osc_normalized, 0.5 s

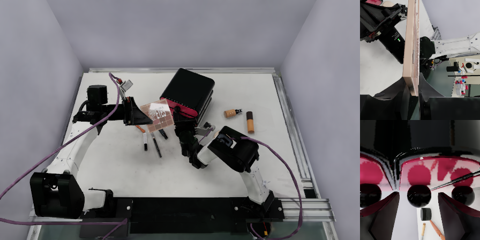R 389 22 95, 99 6 -9, -8 -16 -98, 52. L 273 126 264, 25 -93 -28, -43 -36 83, 12. Camera -147 7 965, 51 0 -86, 0 -100 0

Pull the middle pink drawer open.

[0.002, 0.007, 0.000, -0.001, 0.000, -0.001, 0.05, 0.000, 0.000, 0.000, 0.000, 0.000, 0.000, 1.00]
